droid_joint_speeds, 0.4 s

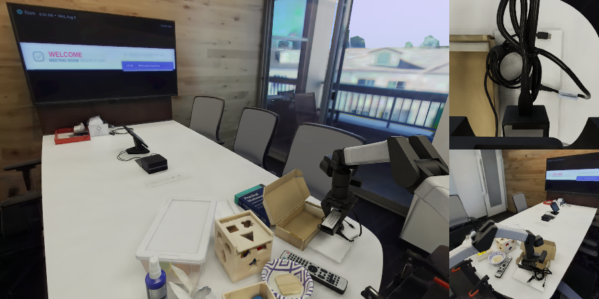R joints -24 160 132 -59 10 55, 461 -196 95, -2 -18 -98, -98 -18 5, 43. Camera 88 558 640, 77 -53 -35, -56 -83 2

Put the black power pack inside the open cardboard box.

[-0.01, 0.03, -0.01, 0.01, 0.00, 0.01, 1.00]
